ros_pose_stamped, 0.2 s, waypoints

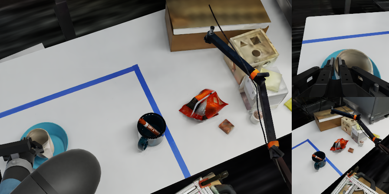R 412 212 141, 78 -14 -61, -17 -98 0, 8. Camera -128 6 1235, 44 -19 -88, -39 -92 0
pose: {position: {x: 0.4124, y: 0.2118, z: 0.1414}, orientation: {x: 0.895, y: -0.078, z: 0.438, w: 0.039}}
gripper: {position: 0.0083}

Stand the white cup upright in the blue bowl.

pose: {position: {x: 0.4109, y: 0.2105, z: 0.1199}, orientation: {x: 0.895, y: -0.078, z: 0.436, w: 0.040}}
gripper: {position: 0.0001}
